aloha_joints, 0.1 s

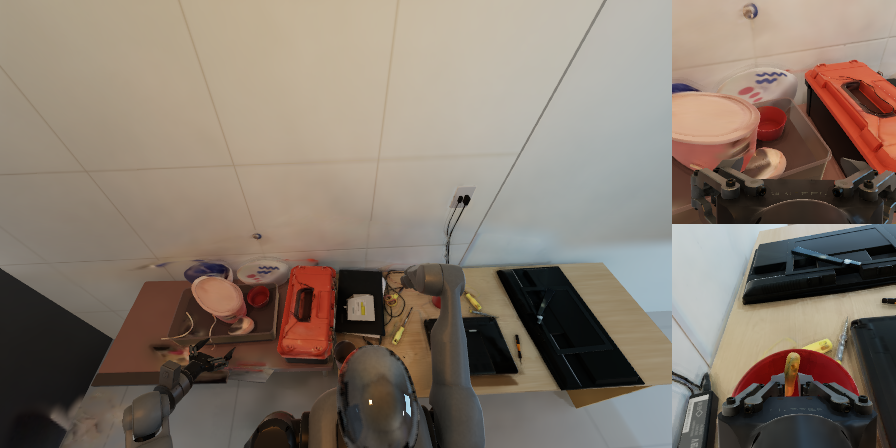R joints 53 84 -153 79 -122 41 32, 558 -506 119, 14 -77 -62, -98 -5 -17, 14. L joints 130 -52 -111 -121 -52 34 51, 302 461 273, 78 -30 -55, -36 -93 0, 103. Camera -75 68 1272, 68 -3 -73, -5 -100 -1
[2.260, -0.907, -1.933, -2.114, -0.914, 0.591, 0.897, 1.00, 0.934, 1.460, -2.675, 1.377, -2.132, 0.708, 0.550, 0.14]

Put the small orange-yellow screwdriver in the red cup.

[2.260, -0.907, -1.933, -2.114, -0.914, 0.591, 0.897, 1.00, 0.933, 1.459, -2.672, 1.374, -2.128, 0.717, 0.541, 0.00]
